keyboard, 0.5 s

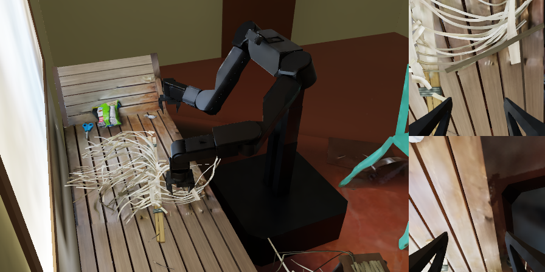R -189 1102 1852, 0 100 0, 99 0 13, 72. L -96 1065 1165, -2 99 14, 99 0 13, 63. Base. Camera 1216, 0 56 83, 100 0 0

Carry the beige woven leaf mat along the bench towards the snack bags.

R> x1 B 23 9 0.3
